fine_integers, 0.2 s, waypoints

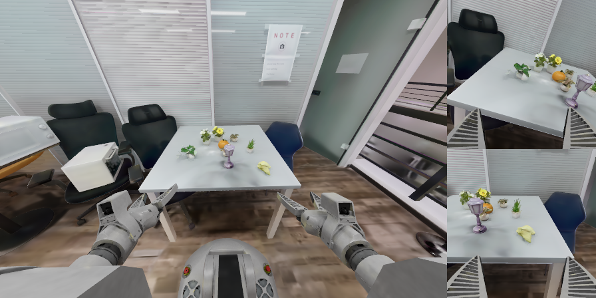R 209 -261 208, 92 -1 -38, -1 -100 1, 119. L 221 266 227, 94 1 -34, 11 -95 28, 119. Base. Camera -117 25 632, 85 -1 -53, -2 -100 0
20896,-26118,20811,26021,22,17345,11904,22125,26565,22741,24173,3773,16953,11890,0,0,0

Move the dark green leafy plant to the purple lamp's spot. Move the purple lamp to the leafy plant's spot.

20878,-26118,20807,26014,25,17354,11904,22112,26574,22766,24170,3769,16962,11890,993,-30,0
